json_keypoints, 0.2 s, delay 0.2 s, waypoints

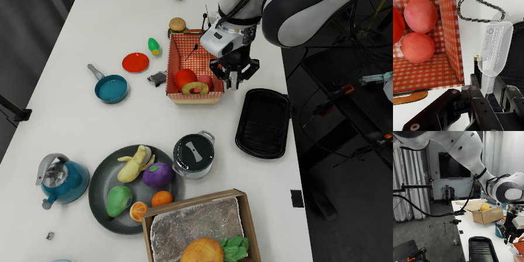R 554 -228 126, -5 8 -100, -86 51 8, 24. Camera 838 122 677, -19 -41 -89, -90 43 0
{"arm": {"points": [559.9, -237.6, 245.3, 572.9, -238.8, 124.0, 535.2, -216.4, 127.7]}}

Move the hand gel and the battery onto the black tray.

{"arm": {"points": [511.8, -147.9, 255.8, 515.3, -147.5, 135.4, 498.3, -136.7, 136.7]}}
